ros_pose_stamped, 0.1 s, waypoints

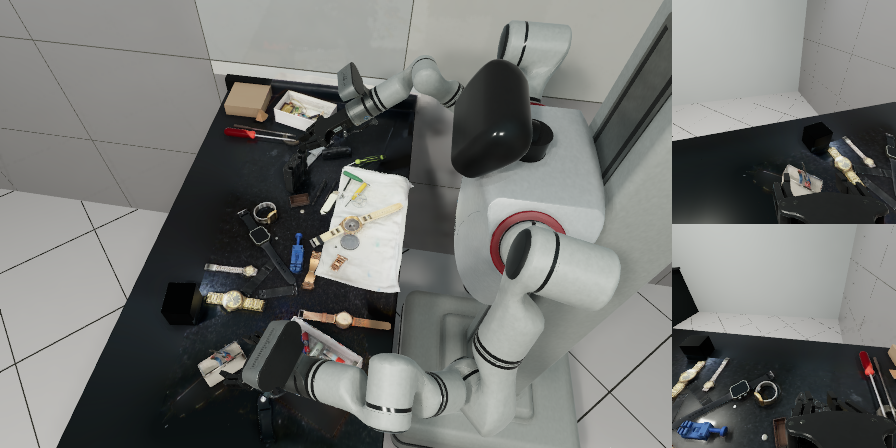R 429 -232 160, 80 21 -56, 23 -97 -3, 23. L 422 323 186, 76 -23 -60, -28 -96 1, 63. Camera 211 563 966, 10 -57 -82, -98 -17 0
right_pose: {position: {x: 0.4285, y: -0.2318, z: 0.1603}, orientation: {x: -0.878, y: -0.096, z: -0.464, w: 0.070}}
right_gripper: {position: 0.0227}
left_pose: {position: {x: 0.4217, y: 0.3229, z: 0.1856}, orientation: {x: 0.886, y: -0.126, z: 0.440, w: 0.070}}
left_gripper: {position: 0.0628}

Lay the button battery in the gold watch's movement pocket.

right_pose: {position: {x: 0.4306, y: -0.1975, z: 0.1520}, orientation: {x: -0.899, y: -0.105, z: -0.422, w: 0.059}}
right_gripper: {position: 0.0217}
